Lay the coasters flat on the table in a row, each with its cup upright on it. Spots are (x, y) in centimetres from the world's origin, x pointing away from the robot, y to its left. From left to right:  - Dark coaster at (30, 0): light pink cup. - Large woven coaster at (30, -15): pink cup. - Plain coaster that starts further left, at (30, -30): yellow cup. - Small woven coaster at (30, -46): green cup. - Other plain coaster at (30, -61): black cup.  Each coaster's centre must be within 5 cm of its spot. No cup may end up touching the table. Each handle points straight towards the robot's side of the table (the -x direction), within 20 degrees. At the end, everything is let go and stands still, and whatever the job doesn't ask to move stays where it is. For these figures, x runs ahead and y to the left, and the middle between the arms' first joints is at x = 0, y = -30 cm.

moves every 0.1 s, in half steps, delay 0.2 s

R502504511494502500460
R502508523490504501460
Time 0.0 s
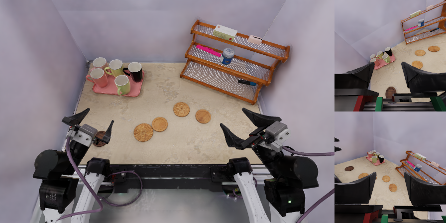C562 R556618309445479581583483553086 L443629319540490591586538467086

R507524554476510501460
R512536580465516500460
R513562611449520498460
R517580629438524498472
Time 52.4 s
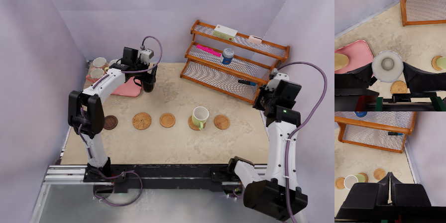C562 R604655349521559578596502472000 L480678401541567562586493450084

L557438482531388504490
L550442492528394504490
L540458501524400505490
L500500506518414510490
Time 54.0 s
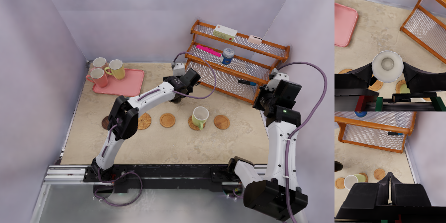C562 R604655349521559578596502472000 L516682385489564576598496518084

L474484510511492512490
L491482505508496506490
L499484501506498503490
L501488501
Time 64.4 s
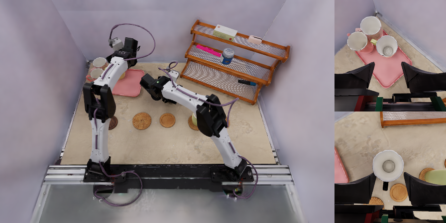C562 R508689381539564566586499449085 L435678423444557560574501568085

R509516533 L500506500
R502518520 L500506500
R497518511494496500460 L500506500
R494520508494496500460 L500506500
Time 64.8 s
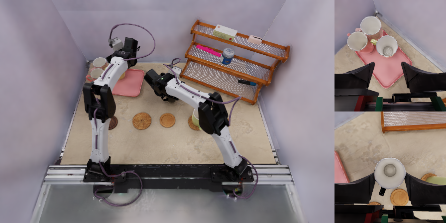C562 R511689387538564566586500450085 L435678423444557560574500568085

R494520508496498501460 L500506500
R494518508496498501460 L500506500
R496518507496498501460 L500506500
R496518507 L500506500
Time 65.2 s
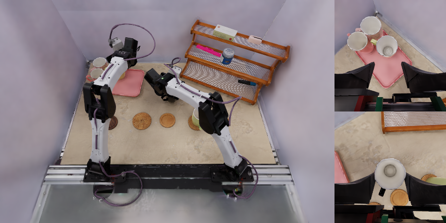C562 R511689387538564566587500450083 L435678423444557560574500568085

R494518505 L500506500
R493482504 L500506500
R492448500 L500506500
R494438497 L500506500
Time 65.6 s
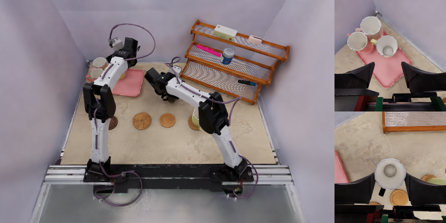C562 R510689388537565566587499451083 L435678423444557560574500568085

R502430490 L500504500
R519376482511500503490
R528328480517500506490
R556294478524496511490
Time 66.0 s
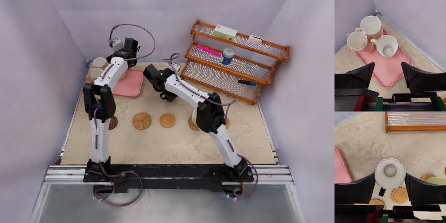C562 R509686388536568564588498452083 L435678422444557560574501568085

R583258477531490518490
R623274473531482515490
R649308475529478511490
R654368474527472505490
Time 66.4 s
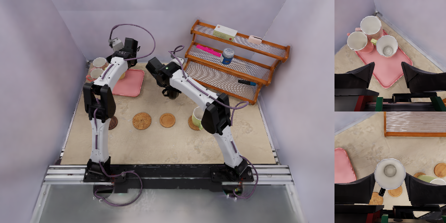C562 R514671385532569565590501455083 L435678422444557560574501568085

R642420473521464499490
R626456462520460498490
R616464454521456499490
R608466445525456501490
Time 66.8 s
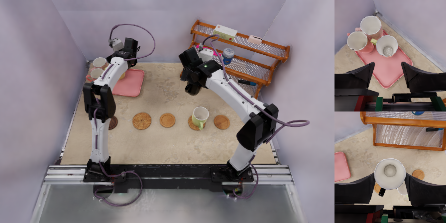C562 R542657378525567569593502464083 L435678422444557560574501568085

R604464441528456504490
R595478438528456501490
R590496438524456499490
R573520443518458499490
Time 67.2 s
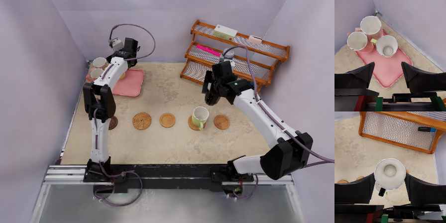C562 R564662366515569571598500479083 L435678422444557560574501568085

R560536450513460499490
R533550471513466499490
R516558488514470500490
R497538508518476502490
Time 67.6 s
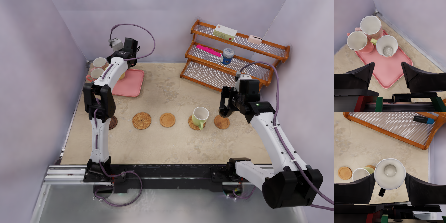C562 R581671353507572569600500490083 L435678422444557560574501568085

R488512522524482502490
R485478533530486502490
R489462538531492501490
R492460532528494501490
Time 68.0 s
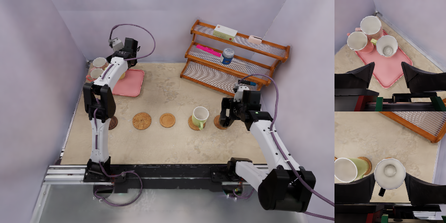C562 R583684348500576565600501499083 L435678422444557560574501568085

R495464527524496499490
R494466522523496501490
R494468522521496499490
R495470521521498499490
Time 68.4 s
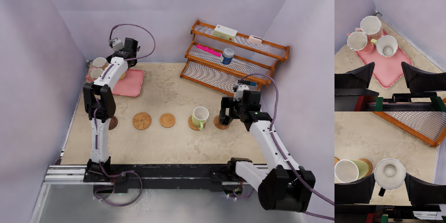C562 R582683349498573568600501501083 L435678422444557560574501568085

R495474518517498501490
R497482514511498500490
R498492507
R498498504
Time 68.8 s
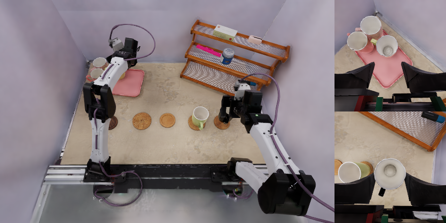C562 R582680351498568574600501502083 L435678422444557560574501568085

hold
hold
hold
R500508494499492499490 L494512505
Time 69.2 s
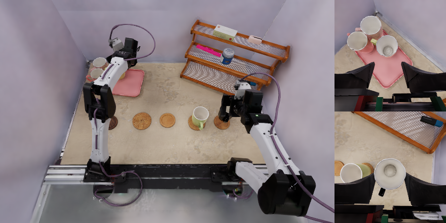C562 R582679352497566575600502502083 L435678422444557560574501568085

R500512492499482499490 L487522509501498501500
R499522484499466501490 L480546516503496503500
R501530480499452501490 L471566522501492504500
R495534480500450500490 L461570528501492504500
R486538483501448501490 L455562534503492506500
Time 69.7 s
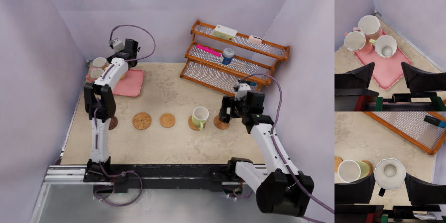C562 R582680352493567574600501508083 L435680424444557561573499568085

R479540487500460503490 L455536534504494504500
R479540492500472503490 L456512535504496504500
R485526495500482503490 L461496537
R486512500500488503490 L462482541507500502500
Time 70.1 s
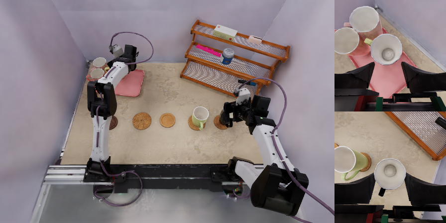C562 R584686349479567571596501528083 L429693427441557558571502571085

R489512497496492504490 L468476539507500502500
R490510495496496504490 L471478533
R490510493496496504514 L482482525
R490512493494496505500 L491488514
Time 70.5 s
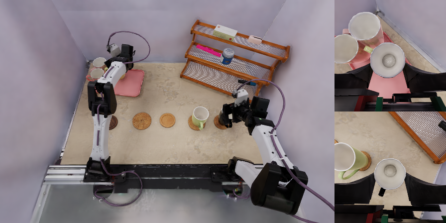C562 R583687349476565572595499532083 L424693432439555557569502572085

R493510493494498505500 L497490506
R495512491493498504500 L500490506
R498516489491500503500 L500488506
R499514487493502501500 L500488506
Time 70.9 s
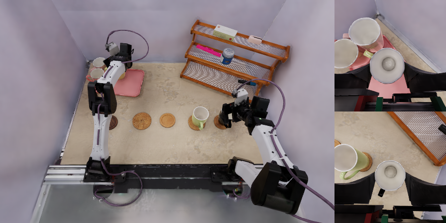C562 R582686350473564572594500534085 L422693434439554558569501572085

R504492477497502500500 L498490504500504497460
R508472468501502499500 L499496501499502499460
R513448455499502499500 L500498500499502499460
R513426449497500500500 L501498499499502499460
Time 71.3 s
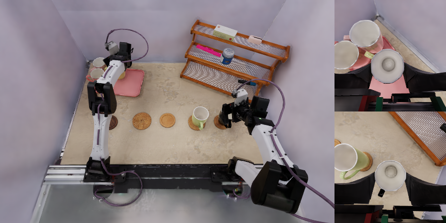C562 R582687349473564572594501534085 L422692435439554558570501572081

R512410445 L504460499499502499460
R512404440497496500500 L507424499
R508440432493496501500 L507406496503500500490
R505478429489494505500 L502394493510498502490
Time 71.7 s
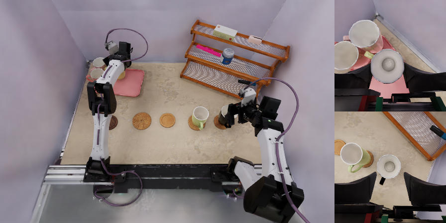C562 R586676344476563574595499532085 L422691435441556558571502571081

R496504446486494505500 L501364472516498502490
R491508464489494505500 L503328456520498501490
R486498483494492503500 L523306440525500501490
R489492491499494501500 L539294428533502500490
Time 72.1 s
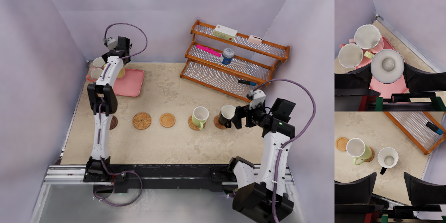C562 R589671336476565572595501531085 L423686433442558557572504570081

R493490496 L572344410530506500490
R494490497 L603404406524510499490
R496490498 L625456405520510501490
R497490500 L630482408518510499490
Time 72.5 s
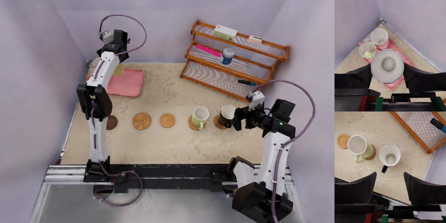C562 R588672335474566570594502533085 L427668421445558560574502567081

R499494499 L623482406521508499490
L612466403524504499490
L606446403528502498490
L605440404531502498490
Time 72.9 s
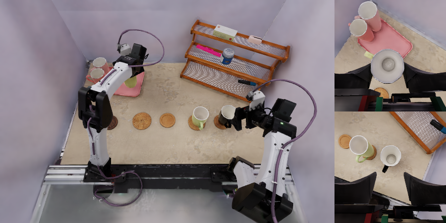C562 R588671334473566570594502533085 L449676404452562562583507556081

L604448397527502499490
L601464389521502502490
L597468384517502503490
L590468380517500503490
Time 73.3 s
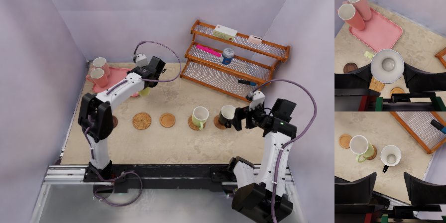C562 R588671334473566570594502533085 L470675389460560569588503548081

L586462378517500503490
L583458381518500502490
L575458396520500503490
L571462415521500502490
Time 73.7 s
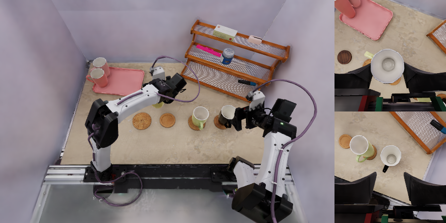C562 R588670334473566570594502533085 L490676370466561572592504540081

L546494441520496506490
L521522458517494509490
L499524482517492509490
L489518497518492508490
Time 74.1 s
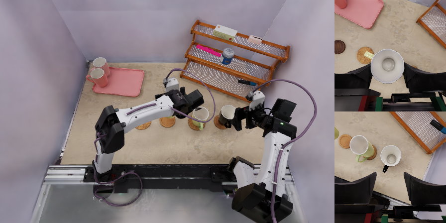C562 R588670334473566570594502533085 L505676355472561574594501535081

L480504505520494509490
L481494506520496509490
L486486508520496506490
L487484509520496506490
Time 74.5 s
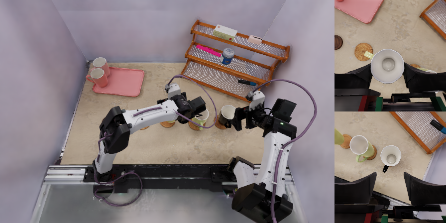C562 R588670334473566570594502533085 L506681352470561573593502537081

L486484508520496506490
L486484508520498509490
L486482508518498508490
L490480507514498506490
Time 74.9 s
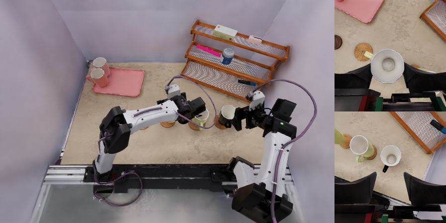C562 R588670334473566570594502533085 L505682353469560574593501538081

L494478508513498502490
L494480508510498502490
L496484504
L497488503
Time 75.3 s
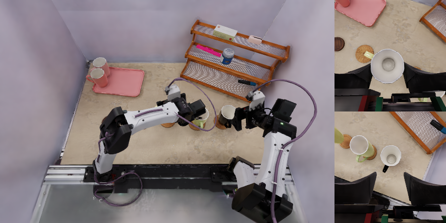C562 R588670334473566570594502533085 L504681353467555577592502538081

L499492499
L500494497
L500494497
L500494497
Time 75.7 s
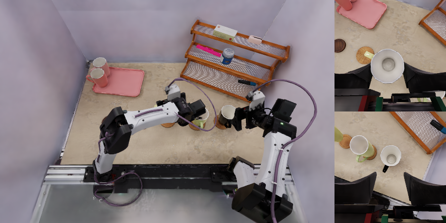C562 R588670334473566570594502533085 L504680354466553578592502539081

L499494499
L499494499
L499494499
L499496499
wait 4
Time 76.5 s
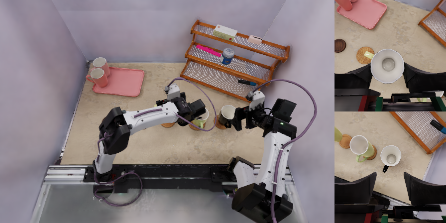C562 R588670334473566570594502533085 L504679354467553578592501539081

L500512500
L501522501
L501540501
L500558503
L500564503
L503562506
L507552507
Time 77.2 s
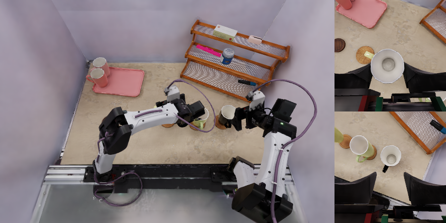C562 R588670334473566570594502533085 L503682354467553578592502538081

L507550507
L505542506
L503538506
L501534504
